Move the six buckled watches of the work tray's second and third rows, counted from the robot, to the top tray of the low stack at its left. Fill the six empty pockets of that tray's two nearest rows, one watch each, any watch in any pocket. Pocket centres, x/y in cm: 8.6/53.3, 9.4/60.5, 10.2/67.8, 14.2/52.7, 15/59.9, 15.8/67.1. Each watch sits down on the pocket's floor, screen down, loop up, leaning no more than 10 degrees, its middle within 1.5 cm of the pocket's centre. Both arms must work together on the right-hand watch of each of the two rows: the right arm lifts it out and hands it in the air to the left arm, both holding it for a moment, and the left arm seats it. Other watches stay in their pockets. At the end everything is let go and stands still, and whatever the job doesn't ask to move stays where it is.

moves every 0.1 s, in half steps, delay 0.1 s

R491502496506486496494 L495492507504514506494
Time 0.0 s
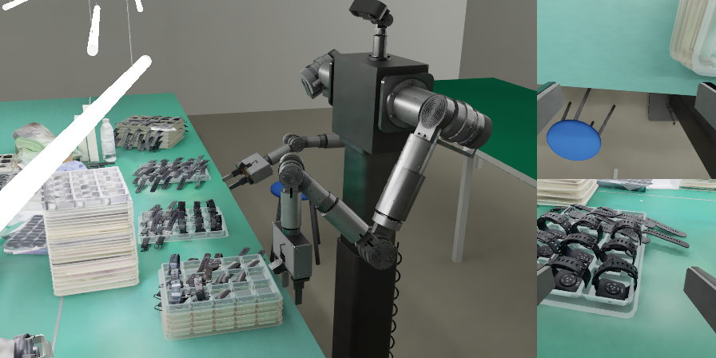C520 R460699777415541467463500593078e592669846 L514696576501600500469500595078e570673587

R477502492510472493494 L494486515508528512494
R468498494513468495487 L493482516509530515487
R468500494515466496487 L494482515509530515487
R468498494515466496487 L492484514509532515487e519498471
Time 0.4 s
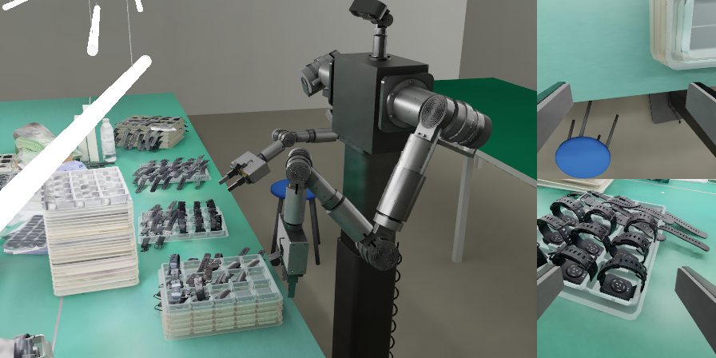C520 R457700775425548454446497584065e577666860 L511692579491599507491492599065e571673585

R467500496515468496487e378456584 L492484514509530515487e520496465
R467498496515468496487e382454568 L495484511507530514487
R467498496515468496487 L494484513509532515487
R464498497513468495488 L494484515510530513488
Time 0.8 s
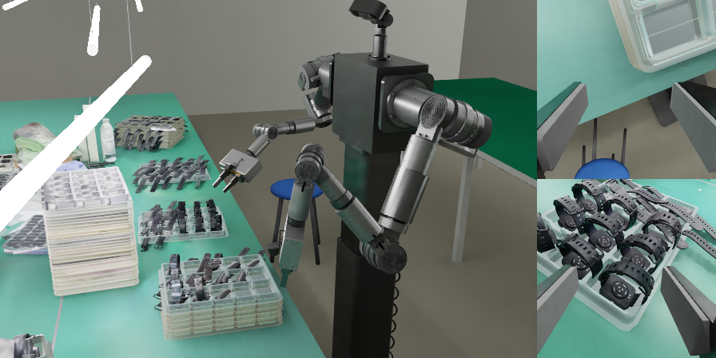C520 R452702773441556443427493568046e554658874 L509688583482597518517485597045e574672580

R465498495513468495493 L494484515510530513493
R464496497512470497500 L492482514509530515500e518490464
R463496495511470496500 L493482512509530515500e520488461
R464496493511470494500 L497486507507530514500
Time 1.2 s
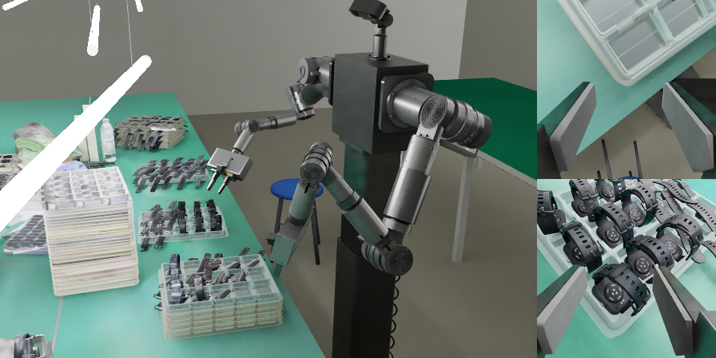C520 R447705772462566436411492545040e535654876 L507683588476592531545482587040e577671575

R466494492511470494500 L493486510508528512500
R473488492505482498500 L498492505504516506500
R475488493504486500500 L498494505504514506500
R481496494508480497500 L495490511507522510500
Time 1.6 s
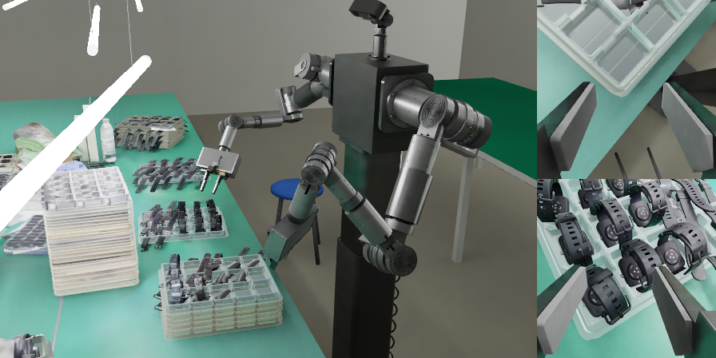C520 R444706772473572435405493531040e525656872 L506680590475589539559482579039e577669573

R478492490505482498500 L497492507506518507500
R478492490503482497500 L497494507504516506500
R481494494506482496500 L496494509506516507500
R479492493505484498500 L497492507506516507500
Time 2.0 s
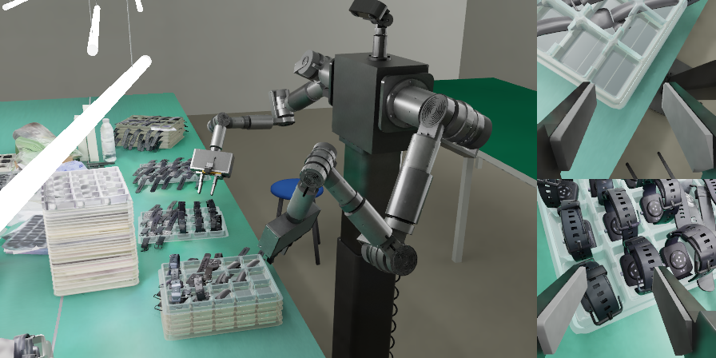C520 R440706771485575436402495517040e516658867 L504678592475585546571484569039e577668571

R482492492503486499500 L498494505504514506500
R484492493503488499500 L498496505502510505500
R485494494503488497500 L498496505503510503500
R487494494503490497500 L498498504503510503500
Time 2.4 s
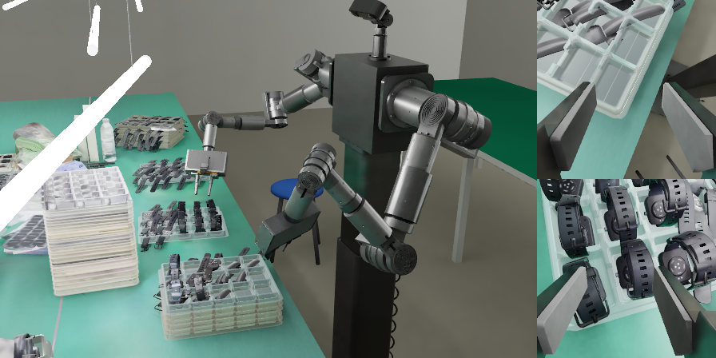C520 R438707770493578438400497507040e509659862 L504676594476582551578486561039e576667571

R487492494503490499500 L498498504503510503500
R488492497503490499500 L500498504501508503500
R488494497503492499500 L498498504501508503500
R491494496 L499500502502506501500
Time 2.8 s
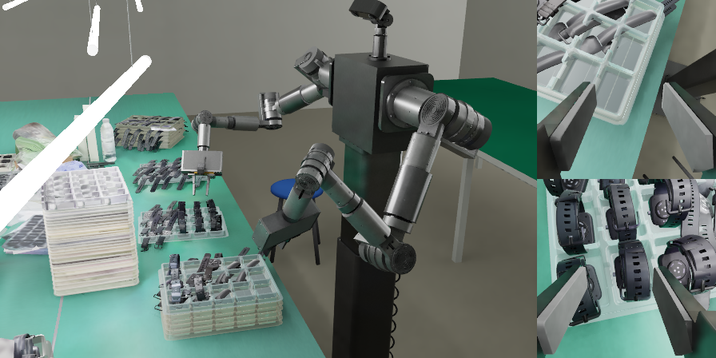C520 R436707770499579439400499501040e504659858 L503675595476581554583488554039e576667570

R493494497500494500500 L500502500502504501500
R495494498503492499500 L499500502502506501500
R493492497 L501500503502506501500
R493492497500496500500 L501500503
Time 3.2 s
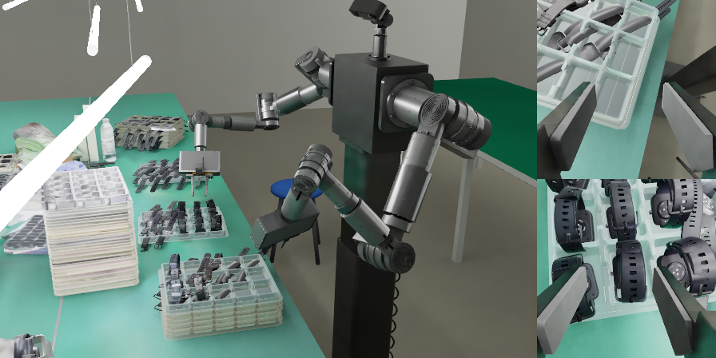C520 R435707769501580440400499497040e501659856 L502674595477579557586488550039e575666570

R494496499500494500500 L501502503500504500500
R492496499502494501500 L501502503502506501500
R493494497503494499500 L499500502502506501500
R493494497501494498500 L499500502501506503500
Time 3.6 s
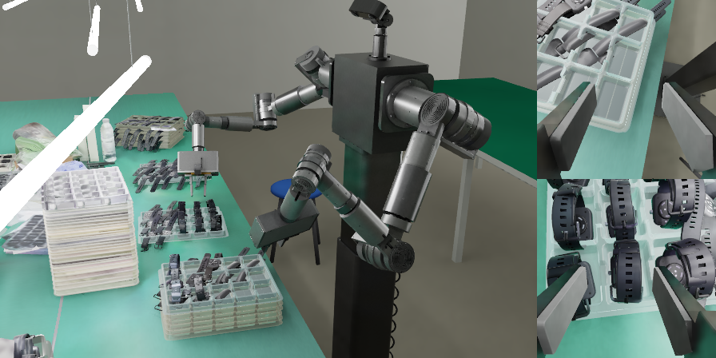C520 R435707769505581442400501492040e498658853 L502673596478578559588490546039e575665569

R493494497500494500500 L499502502
R493494497502494501500 L501502503500504500500
R492494499503494499500 L501500503502506501500
R493492497
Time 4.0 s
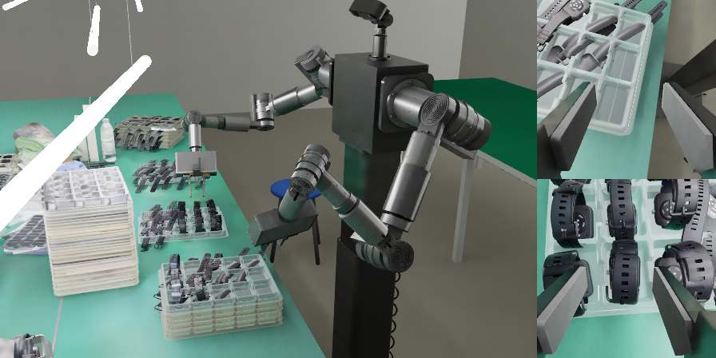C520 R434707769508582444401502488040e496658851 L502672596479577560590491543039e574665569

R495492498 L502504501
R498494499 L502504501
R498494499 L502504501
R497494501
R499494502
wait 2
R500510500
R499522497500496500500
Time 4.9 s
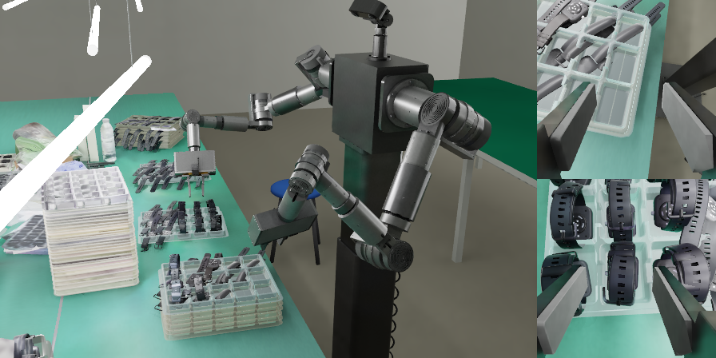C520 R433708769508582443401501487040e495658850 L502672596479577560590491543039e574665569

R501528498
R501528498
R502524501
R502518501
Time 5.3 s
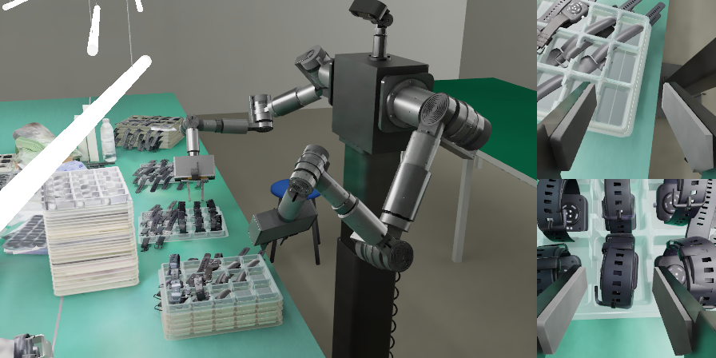C520 R433713768509582444401501486040e495659849 L502672596479577560590491543039e574665569

R502512501500500500494
R500506500500500500494
R500502500500500500487
R500502500500500500487
